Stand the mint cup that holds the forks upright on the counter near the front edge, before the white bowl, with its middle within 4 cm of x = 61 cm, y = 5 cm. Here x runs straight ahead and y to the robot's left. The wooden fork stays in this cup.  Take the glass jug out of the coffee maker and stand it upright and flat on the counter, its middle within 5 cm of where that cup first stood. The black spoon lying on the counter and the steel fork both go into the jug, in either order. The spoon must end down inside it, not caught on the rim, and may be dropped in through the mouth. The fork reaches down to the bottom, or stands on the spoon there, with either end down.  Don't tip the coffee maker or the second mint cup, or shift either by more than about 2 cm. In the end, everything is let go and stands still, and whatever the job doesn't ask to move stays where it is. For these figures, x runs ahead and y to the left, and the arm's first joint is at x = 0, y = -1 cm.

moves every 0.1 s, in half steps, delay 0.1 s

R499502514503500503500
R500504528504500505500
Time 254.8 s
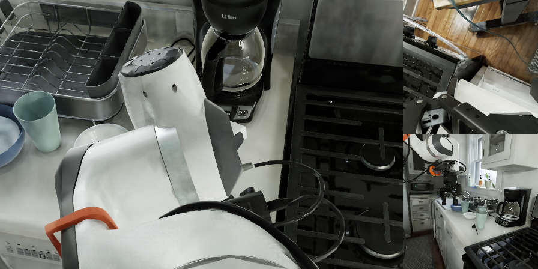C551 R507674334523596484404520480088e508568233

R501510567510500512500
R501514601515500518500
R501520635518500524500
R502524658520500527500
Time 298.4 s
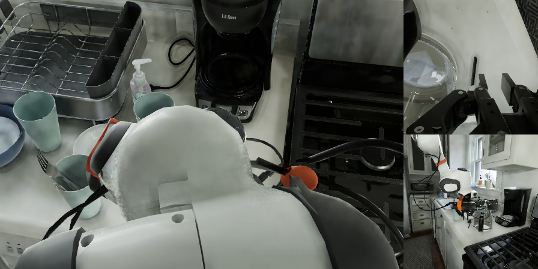C551 R483707378480595525430504428025e500571276

R471504534494510471500
R464512538497512466500
R455520543508512462500
R452528545516512460500
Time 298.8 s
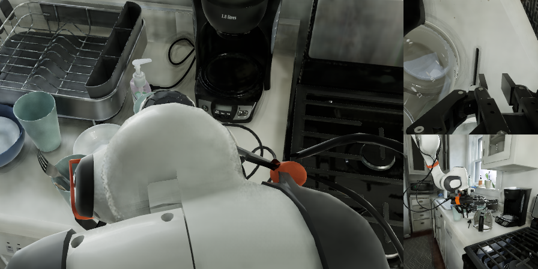C551 R478705382496597526430515431025e498571278

R456530547520510462500
R461530551524510464500
R473526549521508472500
R485522544516508476500
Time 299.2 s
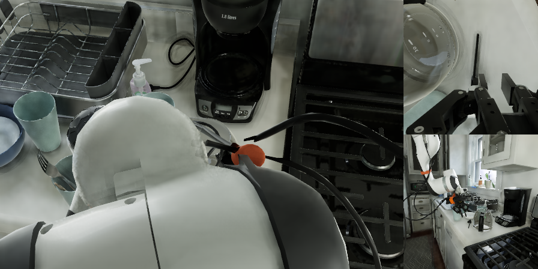C551 R470708385512593536432534435025e493573281

R501516538509506482500
R510512531505506488500
R515508527504504489500
R518508521502504490500
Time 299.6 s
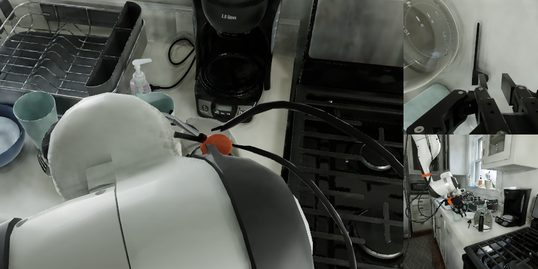C551 R468709387516591538432539437025e490575284

R515508518504504492500
R514508517502504493500
R510508515500502494500
R506508510
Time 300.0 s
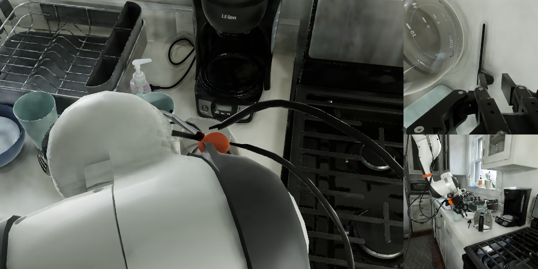C551 R470709389519590539432541439025e489575284

R501504507
hold
hold
hold
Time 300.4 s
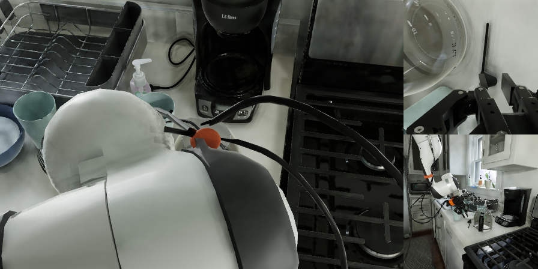C551 R470710390520590539433542439025e488576286

R502498496
R502498496
R502498496
R502498496
R500498497
R500498497
R500498497
R500498497
R500498497
R500498497
R500498497
R502498496
R502500496
R502500496
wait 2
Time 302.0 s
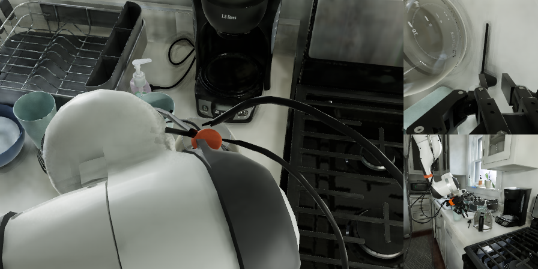C551 R470710389520590539433541439025e488576285

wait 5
R501508502
R507516502502500499500
R519536505503500497500
R529554507505500496500
R532570510506500498500
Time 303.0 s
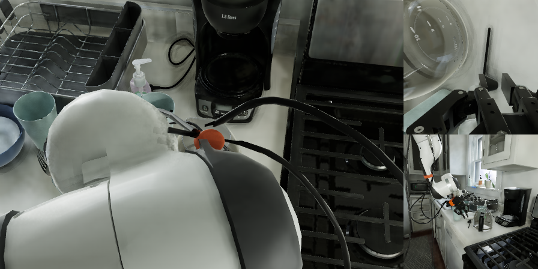C551 R473712389522589540434543439025e488576287

R532580513
R523574515
R514562520504502499500
R504544523
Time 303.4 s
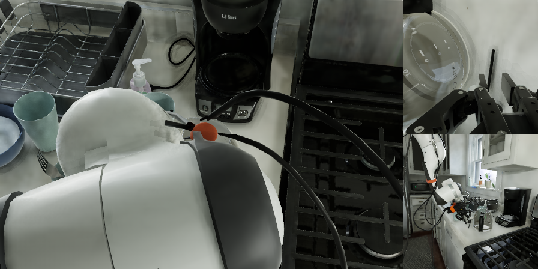C551 R479721388522589540434544439025e486580291

R496532524
R491520523
R491514521
R491510521503500500476
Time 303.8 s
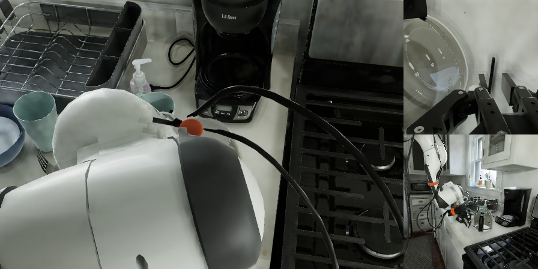C551 R480724389523588541434545439025e484582294

R493510519503500500476
R493512519503500500478
R493514519503500500489
R494514518
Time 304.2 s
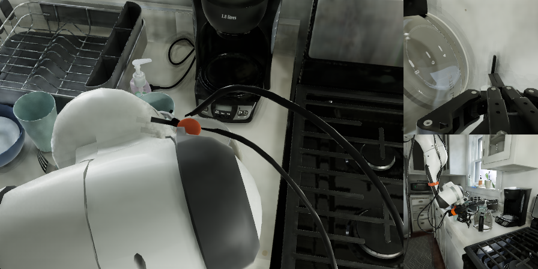C551 R479724390523588541434545440000e483582294

R496516514
R492508509
R488500505
R479480500
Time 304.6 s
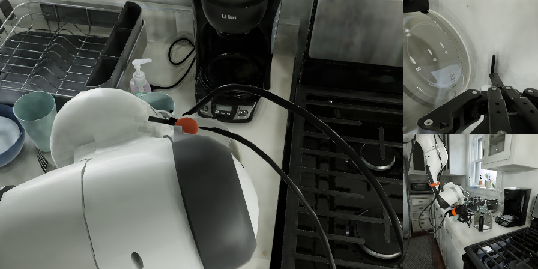C551 R479724391522588542434545440000e483582294

R469458494
R463440490
R462426482
R469434479
